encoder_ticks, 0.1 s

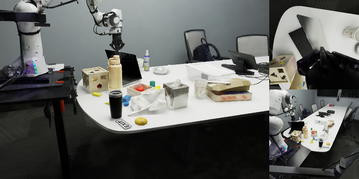R joints 18 47 18 -92 -19 136 122, 576 392 202, 1 2 -100, 98 20 1, 0. Camera 231 -1378 559, 25 90 -35, 96 -27 0
2258,2584,2253,1007,1832,3594,3439,0

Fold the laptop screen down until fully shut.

2236,2507,2240,795,1802,3713,3476,0
